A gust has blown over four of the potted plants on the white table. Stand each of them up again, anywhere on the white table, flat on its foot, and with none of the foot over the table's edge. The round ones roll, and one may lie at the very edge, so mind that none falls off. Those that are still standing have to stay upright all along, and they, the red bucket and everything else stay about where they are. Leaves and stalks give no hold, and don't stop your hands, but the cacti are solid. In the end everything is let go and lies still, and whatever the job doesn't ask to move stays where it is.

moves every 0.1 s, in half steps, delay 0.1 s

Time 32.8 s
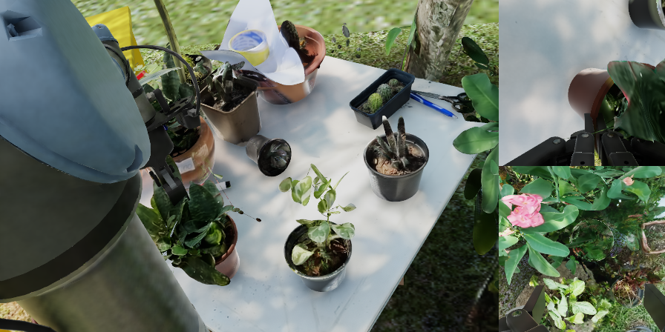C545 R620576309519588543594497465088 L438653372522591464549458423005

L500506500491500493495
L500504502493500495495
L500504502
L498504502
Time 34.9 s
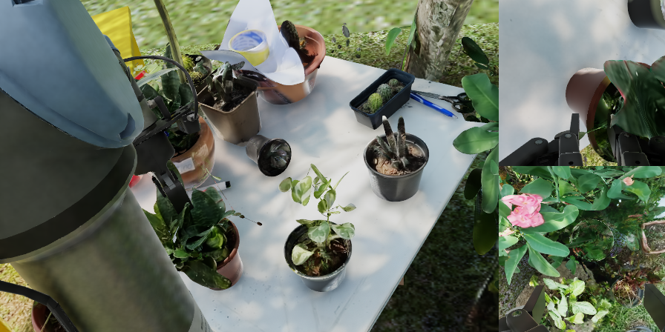C545 R620576309519588543594497465088 L438657372526588460547452425028

L495478509
L491470513
L491468513
L491468513
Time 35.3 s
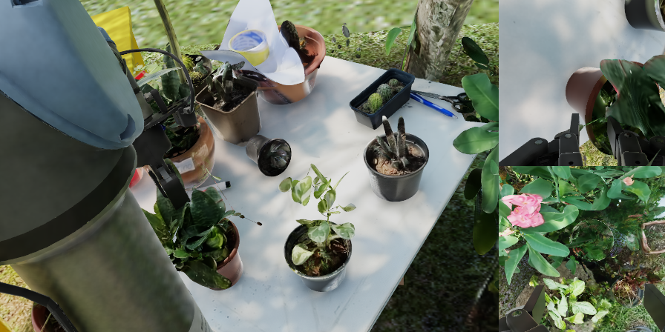C545 R620576309519588543594497465088 L437653373526588460546452426028

L491468513
L493476511
L495480507506512503500
L498482502513526505500
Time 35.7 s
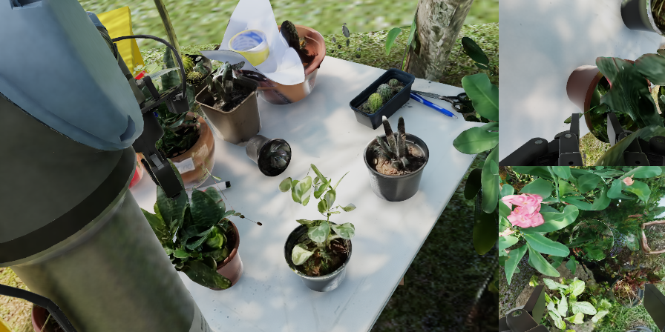C545 R620576309519588543594497465088 L436648375526588460546452425028

L498478502519538506500
L500480500517538504500
L500478500517538504500
L500480500517538504500
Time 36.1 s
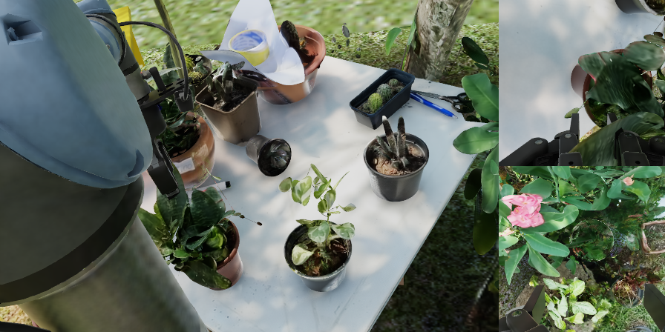C545 R620576309519588543594497465088 L435645376515592465531462413028

L500480500519538504500
L498480500519538504500
L500480500519536506500
L500478500517538506500
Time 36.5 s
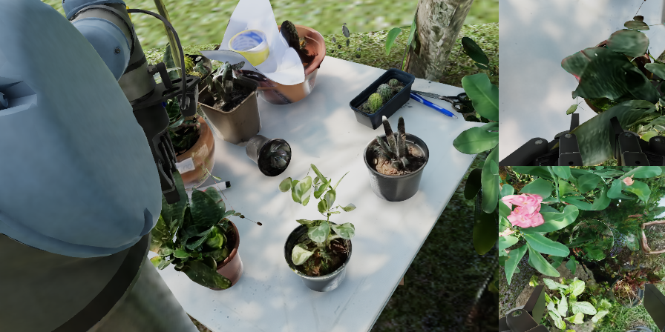C545 R620576309519588543594497465088 L435641376505596473510472404028

L500480500517538506500
L500478502517538504500
L500488500512524503500
L502494500504510502500
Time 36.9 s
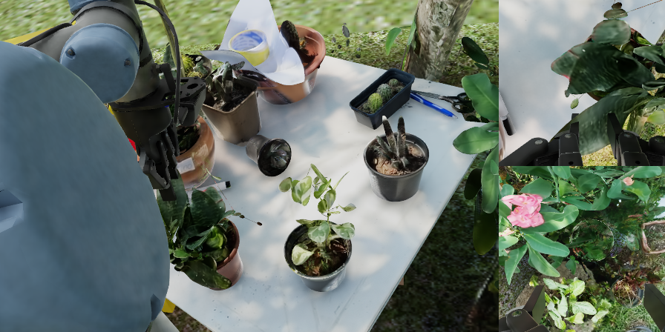C545 R620576309519588543594497465088 L435637376497598483489483402028

hold
hold
hold
hold
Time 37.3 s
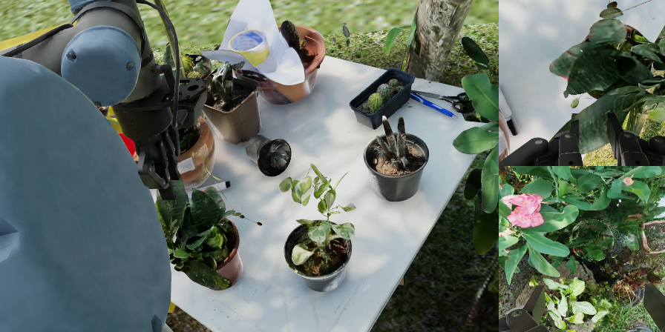C545 R620576309519588543594497465088 L435637376496599484487483402028

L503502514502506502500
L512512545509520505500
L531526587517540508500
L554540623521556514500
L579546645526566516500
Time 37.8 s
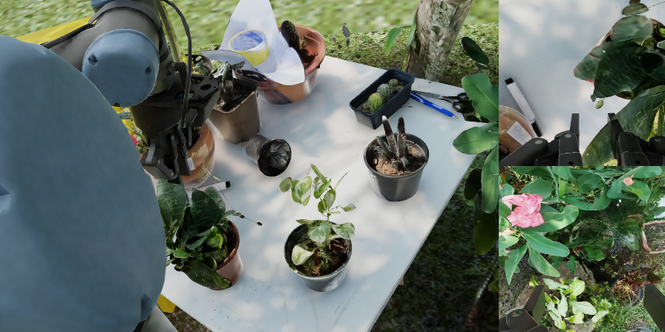C545 R620576309519588543594497465088 L438640386490599491472489405028

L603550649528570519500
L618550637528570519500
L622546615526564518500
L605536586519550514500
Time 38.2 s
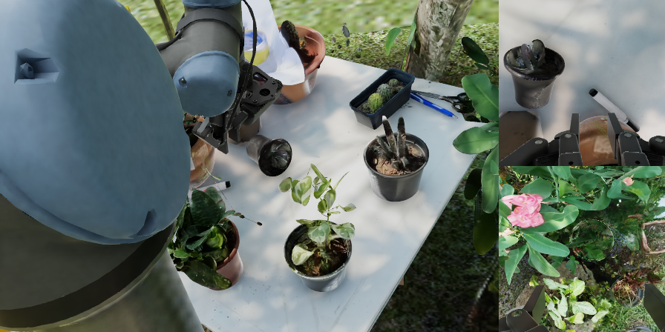C545 R620576309519588543594497465088 L457649411480597515435498424028

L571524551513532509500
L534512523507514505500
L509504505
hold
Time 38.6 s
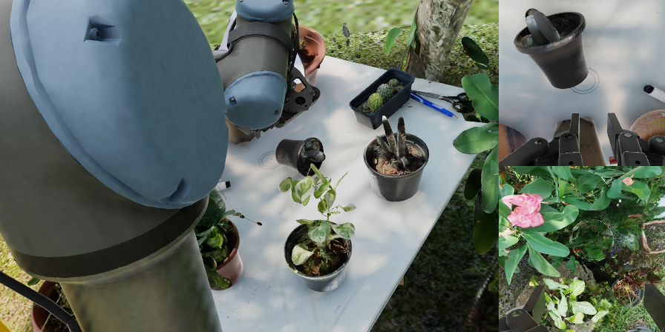C545 R620576309519588543594497465088 L468653420479594526422500437028

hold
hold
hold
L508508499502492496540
